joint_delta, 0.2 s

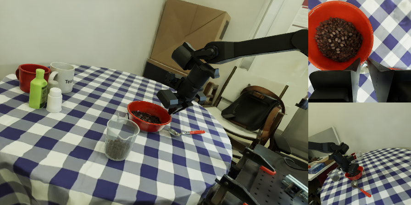R joints -15 135 108 -46 5 8, 500 -147 81, 26 -17 -95, -41 -91 5, 14. Camera 364 431 338, 32 -87 -38, -85 -44 29

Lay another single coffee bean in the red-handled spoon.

R531548579513552631501
